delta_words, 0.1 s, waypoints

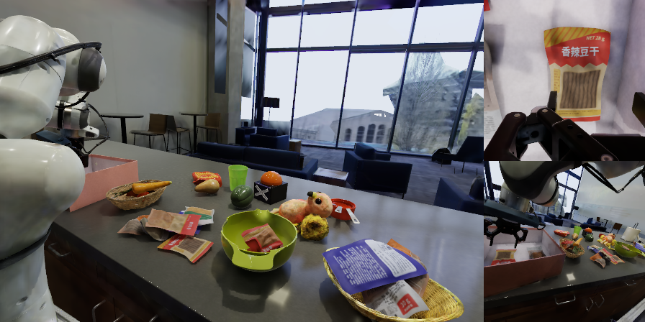R -714 307 969, -22 97 11, -92 -24 32, 78. Camera 382, 1 23 97, 100 -4 0

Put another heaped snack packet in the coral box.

R right 29 up 73 near 28 tipnear 3 cw 5 tipleft 1 close 1
